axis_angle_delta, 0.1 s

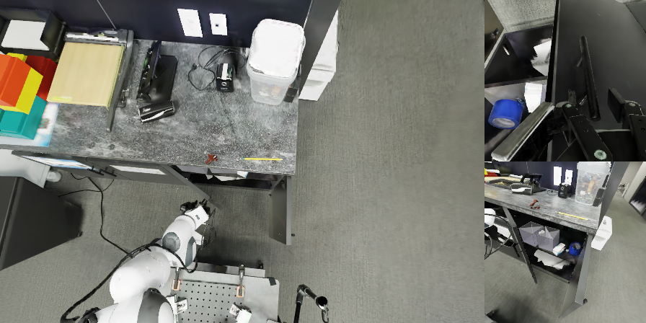R 612 118 -152, 47 -7 -88, 13 99 -1, 39. Camera 538 -96 1039, 25 4 -97, 14 -99 0

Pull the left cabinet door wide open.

position: -1.4 -0.4 2.5; rotation: 0.50 0.59 0.63 4.6; gripper: 4.0
